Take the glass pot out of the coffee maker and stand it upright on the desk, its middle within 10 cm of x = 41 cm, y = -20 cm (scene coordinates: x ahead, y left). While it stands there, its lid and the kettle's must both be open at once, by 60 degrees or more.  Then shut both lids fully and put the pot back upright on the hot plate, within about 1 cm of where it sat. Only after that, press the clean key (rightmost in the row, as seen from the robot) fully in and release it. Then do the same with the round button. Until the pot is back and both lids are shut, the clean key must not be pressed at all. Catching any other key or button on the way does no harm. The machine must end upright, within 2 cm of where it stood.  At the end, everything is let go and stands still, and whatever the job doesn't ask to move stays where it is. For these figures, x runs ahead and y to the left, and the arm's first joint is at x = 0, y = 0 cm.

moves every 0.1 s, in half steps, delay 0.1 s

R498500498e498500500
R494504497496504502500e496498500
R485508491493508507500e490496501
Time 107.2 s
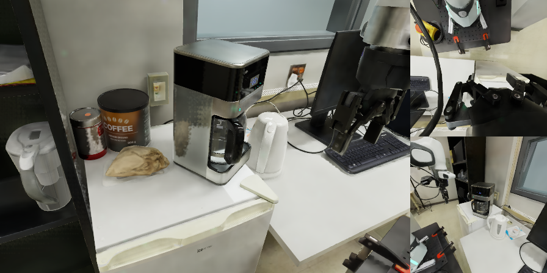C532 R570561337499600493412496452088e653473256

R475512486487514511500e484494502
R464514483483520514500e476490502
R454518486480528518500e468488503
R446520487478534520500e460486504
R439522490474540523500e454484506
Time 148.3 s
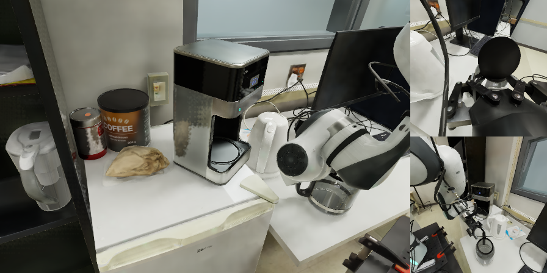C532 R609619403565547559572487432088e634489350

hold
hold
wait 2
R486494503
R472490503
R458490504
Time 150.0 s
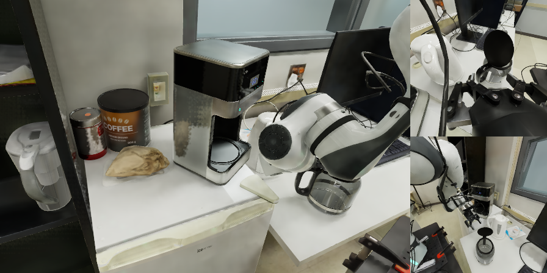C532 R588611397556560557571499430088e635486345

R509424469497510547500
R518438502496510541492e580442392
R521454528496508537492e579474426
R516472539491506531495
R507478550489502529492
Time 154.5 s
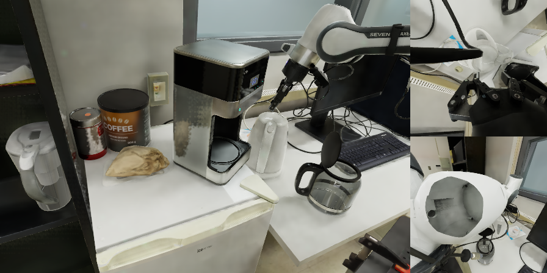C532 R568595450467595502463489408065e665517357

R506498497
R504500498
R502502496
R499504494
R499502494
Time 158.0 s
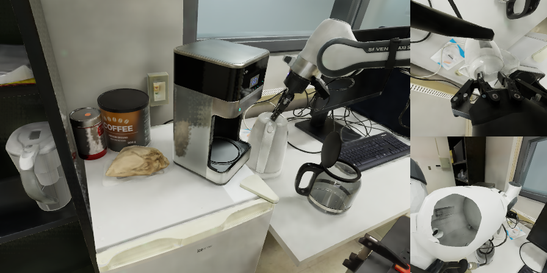C532 R571605450467594503465490407047e667520356

R498514498498500498490
R498514498498500498490
R498514498498500498490
R498514498
R498514498
R498514498
R498514498
R498514498
R498514498
R498514498
R504510498504500496490
R510508497508500495490
R510504495517500490490
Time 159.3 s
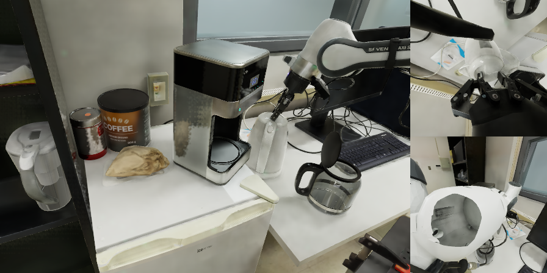C532 R571605450467594503465491407047e667520356

R510502495525502488490
R507500493533502485490
R507498493538504482490
R509496491542504482490
R509496489544504480490
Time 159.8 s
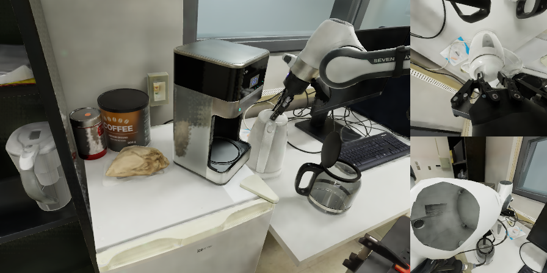C532 R570603450472594519466508406047e668516354

R511496487544506480490
R511496487544506480490
R511496485544506480490
R511498485542506480490
R509498485542506480490
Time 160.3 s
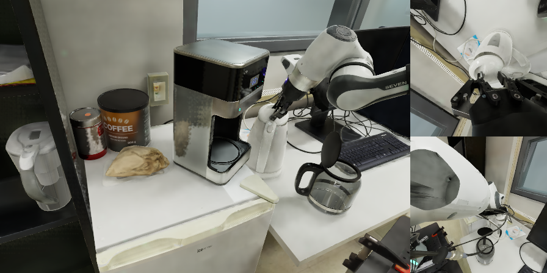C532 R570601449482587546468539413046e666505350

R508498483542506480490
R508498483542506480490
R508498483542508482490
R508500483542508480490
R508500481544508480490
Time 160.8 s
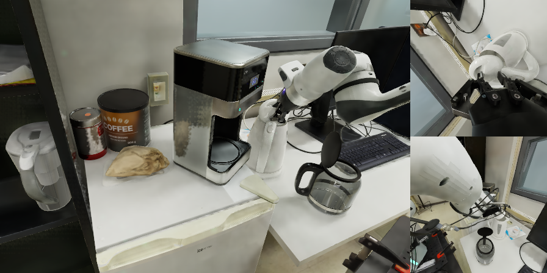C532 R569599448490572568474564428046e661497347

R508500481544508482490
R508500481544508482490
R508502481541508484490
R508504481537508486490
R510504483531506489490
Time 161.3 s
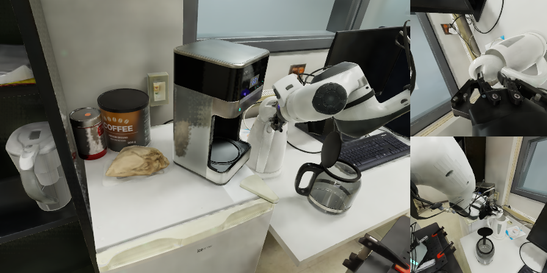C532 R568597446497552585482584449046e656494347

R511506485525506492490
R511506487518506494490
R511508489510506497490
R511508491504504500490
R511508493
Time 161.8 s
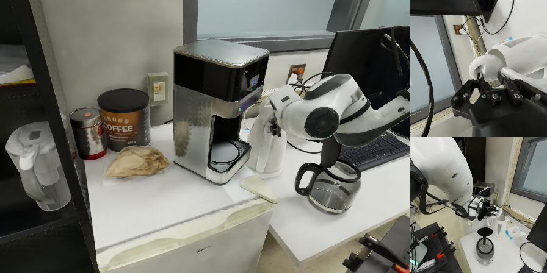C532 R568597445501541591486590460046e652494349

R511508493
R511508493
R511508493
R511508491
R511508493496504502490
R514508495490504505490
R514510499479504510490
R514512501469504513490
R515514505457504516490
R515514507452504519490
R515516507448502519490
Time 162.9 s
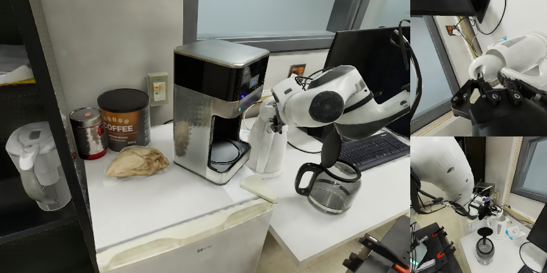C532 R569597446499552585481584449046e654493347

R513518509448502519490
R513518509448502519490
R511520511448502519490
R509520513446500521490
R508522515446500521490
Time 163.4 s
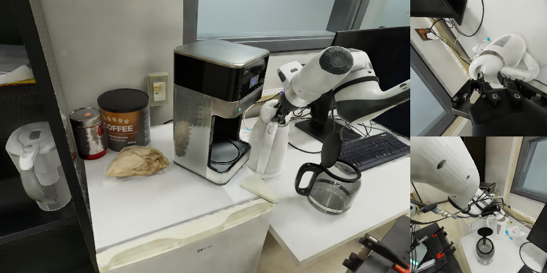C532 R570599446493576564471560426046e658494346

R508522517448498523490
R508522515448498523490
R507524513448500523490
R507524511448500521490
R507524509448500519490
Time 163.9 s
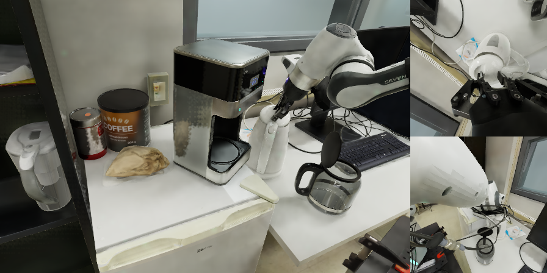C532 R571601448481591537466530411046e663502349

R507526509448500519490
R507524507452500519490
R505524506455500516490
R505522506461500514490
R504522504465498509490
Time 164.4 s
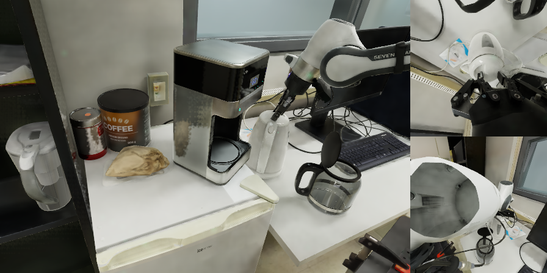C532 R571604449470595513464501407046e667513353

R504518502474498505490
R504516502482498502490
R506516499488498499490
R506516497490498499490
R506516497490498499490
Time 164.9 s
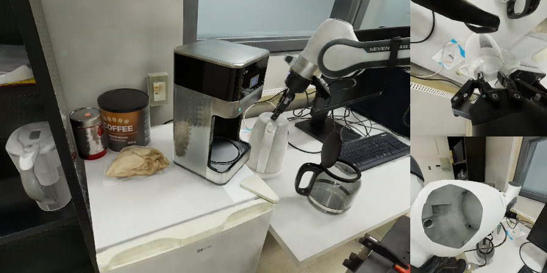C532 R571604450467594504464491407046e667518356

R506516497490498499490
R506516497490498499490
R506516497490498499490
R506514497490498499514
R504512500490498499500
R502510502490500499508
R501502508492500501500
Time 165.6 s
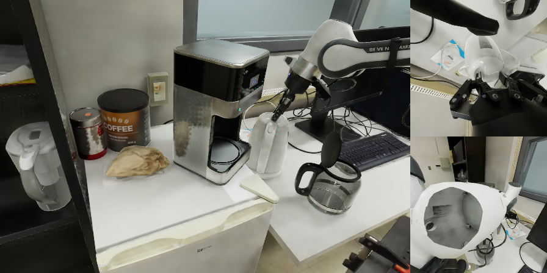C532 R571605449467594502464490407057e667519356

R499498508494500499500
R499498510496498498505
R499490510496498498509
R501482510496498498507
R501458510498500496500
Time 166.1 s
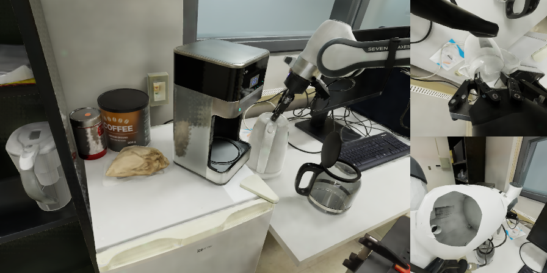C532 R571605450466594502464489407062e666520356

R499436508500498496500
R505430493505490487500
R516430478510482481500
R531442463515472470500
R541450450519466464500
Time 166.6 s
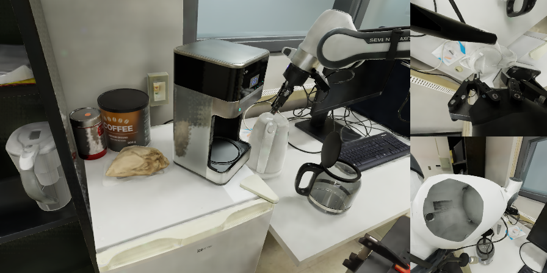C532 R569598450468595504469493405063e666517356

R550462439522462460500
R554468436522460458500
R558480434524460457500
R560486434524460457500
R560498434524462457494
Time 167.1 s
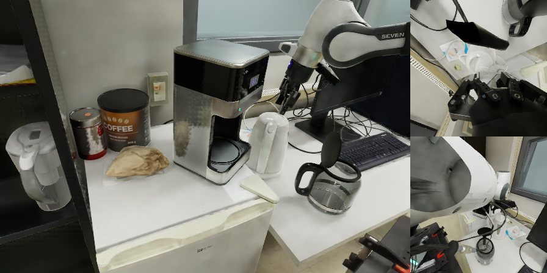C532 R572593442484598511493510401063e667507350

R560506434524462459494
R556512436524462459492
R554516438526460461500
R550518441527460463492
R550518441527460463500
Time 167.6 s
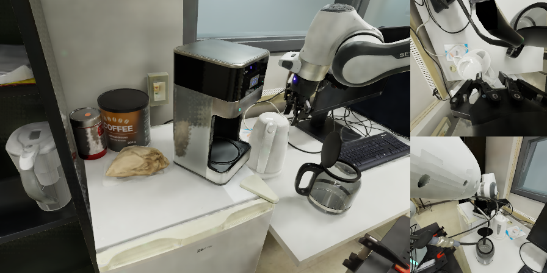C532 R579597431501597523522523405052e668499343

R550516441527460465493
R550516441527460465500
R551514443527462463493
R553516443527462463500
R557514448527462463494
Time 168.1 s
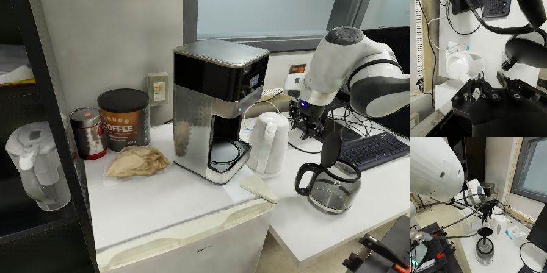C532 R585603420511591539550529419041e669491336

R561514450527462465500
R574512455527464465500
R582510458527466467500
R593508463527466469500
R597508464525468469500
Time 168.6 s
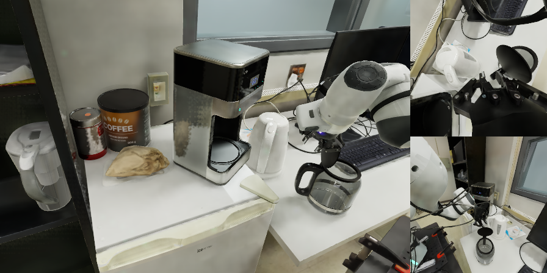C532 R595608411515581556576527441037e668484328

R601510464525468469500
R601510464525468469500
R570516457525468471500
R543522450523468472500
R499528446520474476500
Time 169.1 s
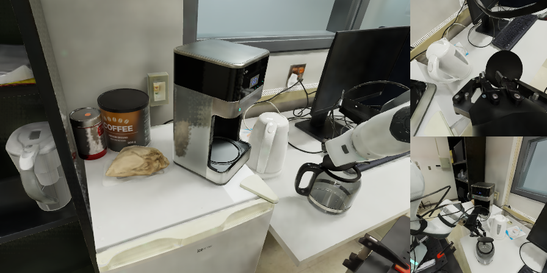C532 R610611404513569571592518465037e668480320

R469528449520478478500
R447528453522480480500
R457516472519488486500
R457526488517490488500
R456536502517490490500e449536593
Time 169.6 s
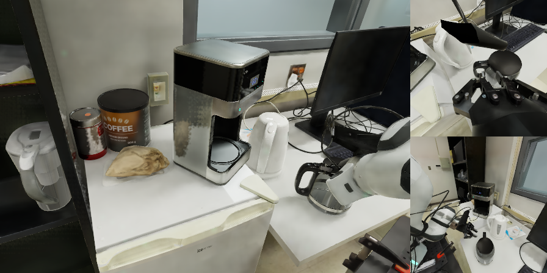C532 R603618393509562578598507483037e662481327

R453548509517490490500e448554608
R450556521516492494500
R453558533514494497500
R464556540510498499500
R474550541508500501500e469562571
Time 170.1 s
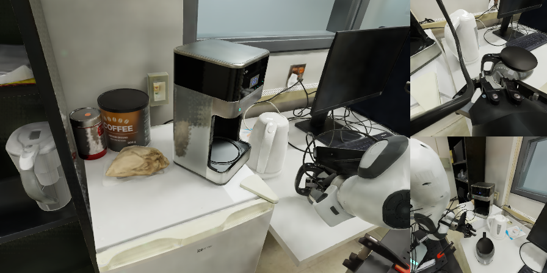C532 R594627392506556583600500493037e653487342

R486542542506504501500e467546553
R492530543508504501500
R496518545508504503500
R500512542508506503500
R502512538509506505500e470508517
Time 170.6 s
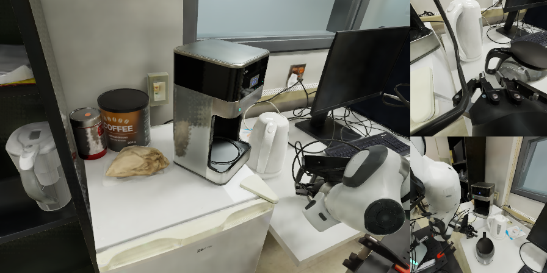C532 R592635396505556583600498495037e648494351

R502512536507506505500e463506516
R498510536507504505500
R494504537507504505500
R497500532507504505500
R499498526505504508500e480498504
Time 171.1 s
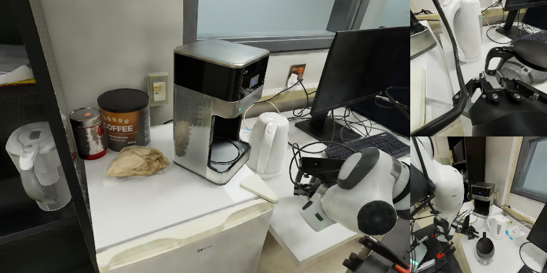C532 R592638398506555584600497494037e644496353

R498498522505504508500e482498502
R498498520505504508500
R496494522505504508500
R498492520505504506500
R499494514
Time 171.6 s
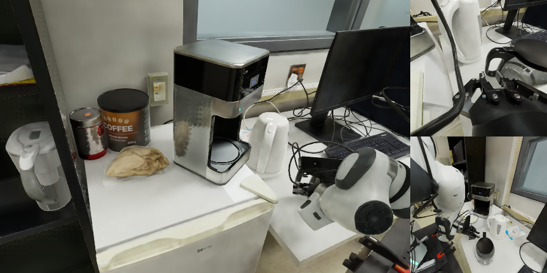C532 R592638400506554584600499493037e643496353

R501496506
hold
hold
hold
hold
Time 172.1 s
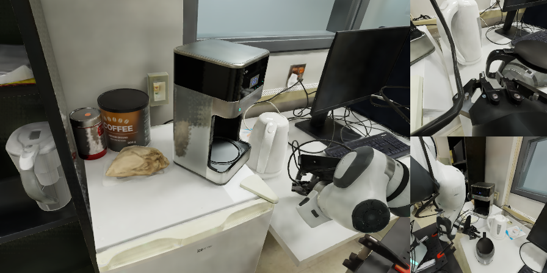C532 R592638402506553585600501492037e642496354

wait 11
R500512522500498500500
R500522540
R497526547
R495530551e482524520
R491536547e478526522
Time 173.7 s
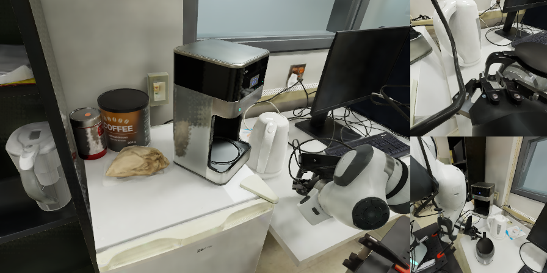C532 R593638405506552585600500493037e642496354

R488536541
R485530532
R488530525
R492532521
R492534523e494528521
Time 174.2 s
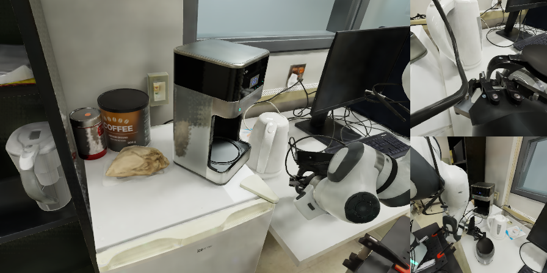C532 R593640410506552585600500493037e638496355

R492536523e492530521
R490534525
R490532523
R492530517
R493528513
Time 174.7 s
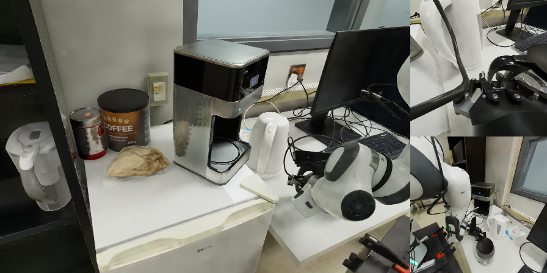C532 R593642413506552585600500493037e636498356

R495526509
R495524507
R497524506
R497524506
R497522506
R498518504
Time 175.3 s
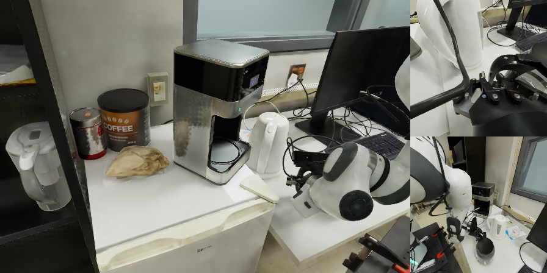C532 R593644414505553585600500493037e637499357

R498510504
hold
hold
R500494500
R500494498
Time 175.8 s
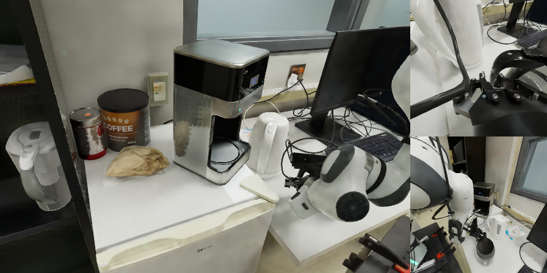C532 R592646415506553584600501493037e637502358

R500494498
R502494498
R502494498
R502494498
R502494498
R502494498
R502494498
R502494498
R502494498
R502494498
R500494498
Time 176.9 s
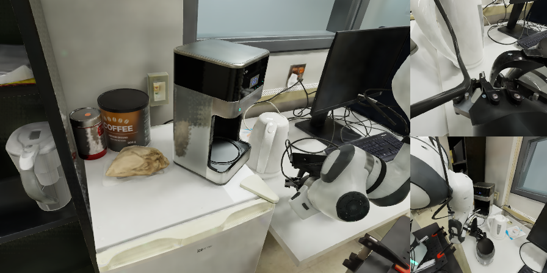C532 R592646415506553585600500493037e637501358

hold
hold
hold
hold
hold
R500502500500500500463
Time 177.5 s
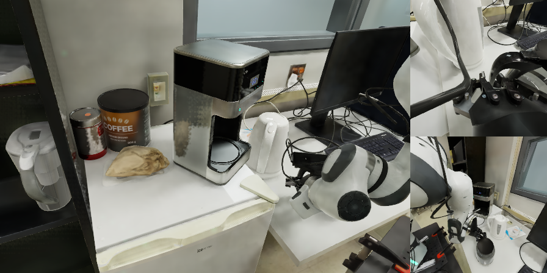C532 R592645415505553585600500493037e637501358

R500504502500500500463
R500504502500500500467
R500504502500500500476
R498504502500500500486
R498504502500500500486
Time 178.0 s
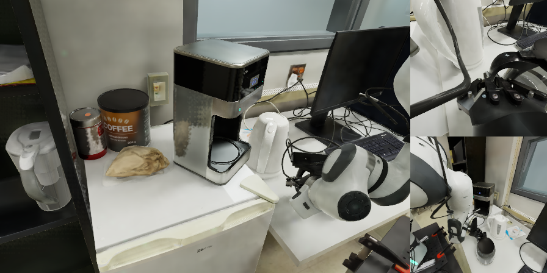C532 R592645415505553585600500493014e637501358

R498498502500500498486
R500490500499500494490
R500478500499500492490
R500464500499500490490
R500442500499500492490
R500422502501500494490
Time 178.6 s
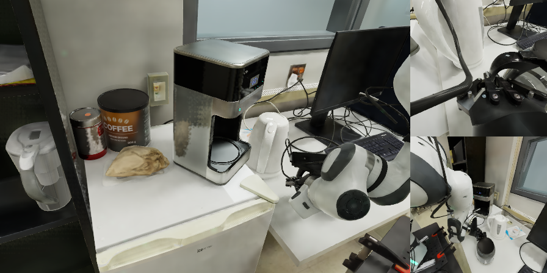C532 R592645414506554584600499493014e637500357

R504428504503500494490
R509442505503500494490
R512458503503500492490
R510472503503500494490
R508478503503500494490
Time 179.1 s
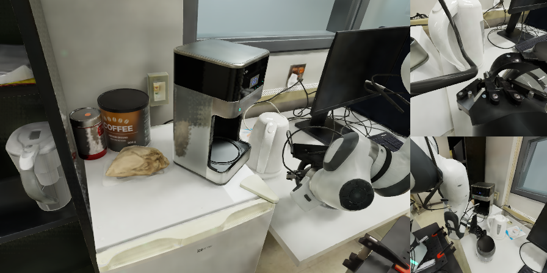C532 R591638414506554584600498494014e636493353

R506480503501500494490
R507480505
R505482506
R502488504
R500496500
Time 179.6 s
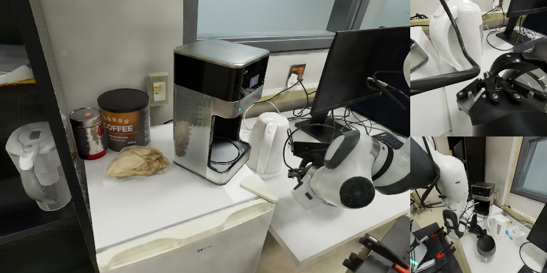C532 R592635415508553584600496493014e636492352

hold
R498504498
R498504500
R498504500
R498504502
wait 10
R500506498e506506503
R499510488496500500490e521510506
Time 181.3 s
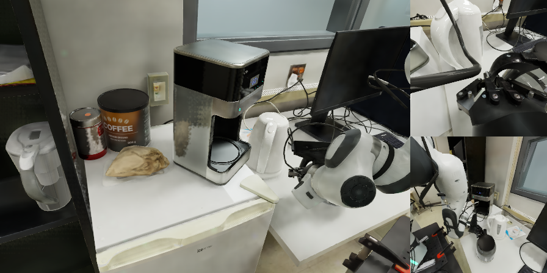C532 R592635414508553584600496494014e636491351

R497514474492498499490e543516506
R496514460488496497490e571524503
R495510446484494498490e596530499
R492500440484494498490e620536490
R487482445484492502490e638540476
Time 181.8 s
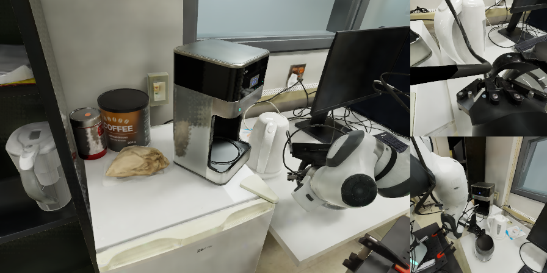C532 R591637410506558581600495496014e645494351

R482458458488492503490e651544461
R481432474494492505490e657546444
R485408491500492504490e658548428
R494388505507492505490e650550415
R503376514512494503490e640550406
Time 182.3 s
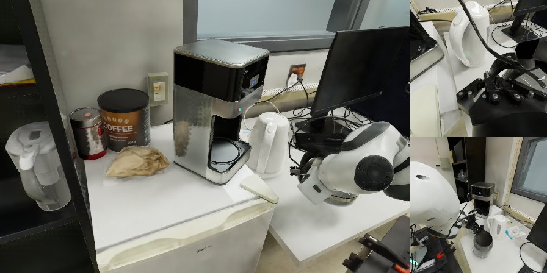C532 R588624407501562579600496502014e671500342

R514374519516496502490e623548404
R518382516516498500490e604546410
R515400511516498500490e581542424
R508426501512498501490e557536446
R497456492508498501490e535528470
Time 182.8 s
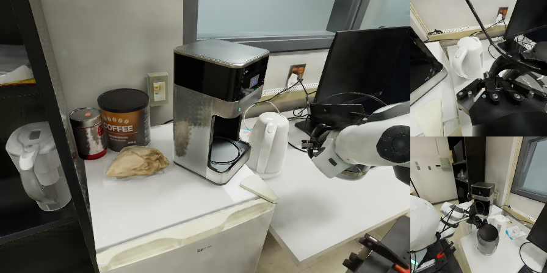C532 R593606413501555583600496502014e687504328

R489476487506498501490
R483486486
R481488486
R483488488
R485488489
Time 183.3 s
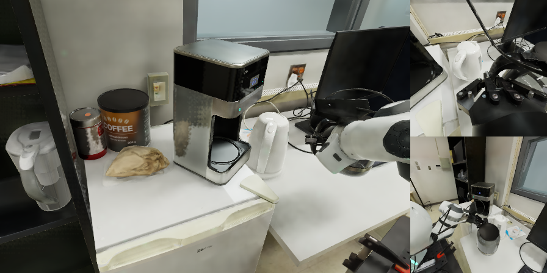C532 R594603413501555584600496502014e691506325

R487490491
R489492493
R496496496
hold
hold
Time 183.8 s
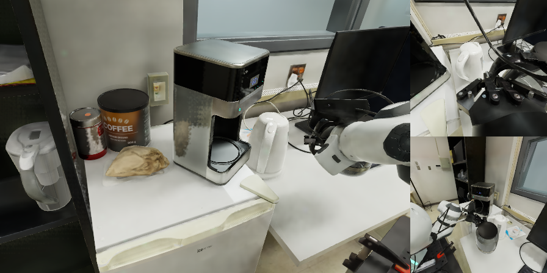C532 R592601412500553585600496503014e691508325

hold
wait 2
R478496484500490500490
R454490464500480500490
R433486448498470500490e483464494
R439488454498474500490e477458494
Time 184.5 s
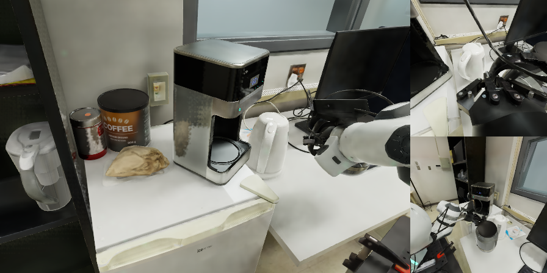C532 R589600410496552585600496507014e691508325

R439488452498472500490
R439488448498470498490
R430488441498464498490
R445492453498472498490e465442495
R443492451498472498490e462440498
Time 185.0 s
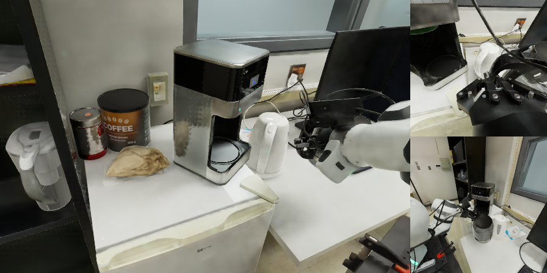C532 R576597401481552583597496524014e690505325

R439492448500470498490
R428490441498466498490
R441496451498472498490
R437496450498470498490
R432494446498468498490e459458512
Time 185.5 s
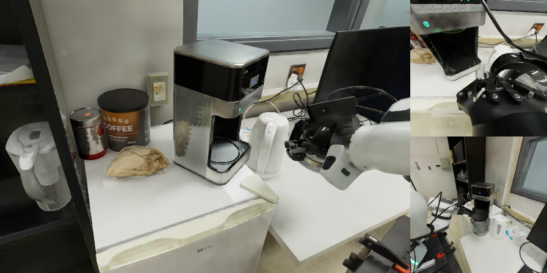C532 R566594392468552579592496540014e687501325

R422492439496464500490e457460516
R437494452496472498490
R435496450498470498490
R432496444496466498490
R432498442496464498490
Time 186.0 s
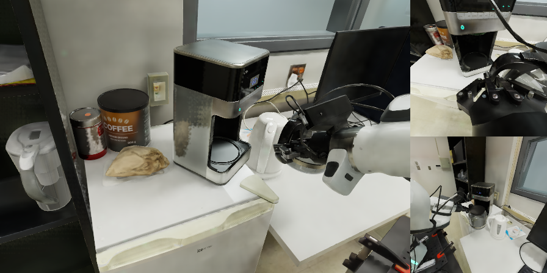C532 R555591383455551573583495555014e684498327

R432498438496460498490
R433498436496456498490
R441500435496452498490
R452504438496452498490e496514522
R466510443494452499490e508530519
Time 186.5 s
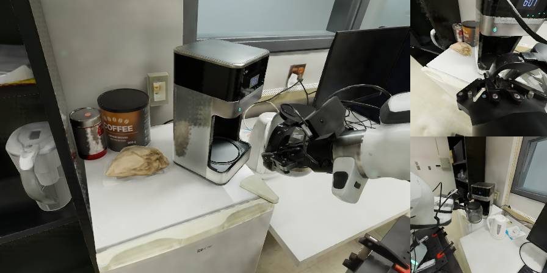C532 R544590370438551560567494574014e682498329

R479516446494452499490
R485516447492452501490
R487512447492454503490e540584522
R486506461492466505490e540582520
R486504463491466507490
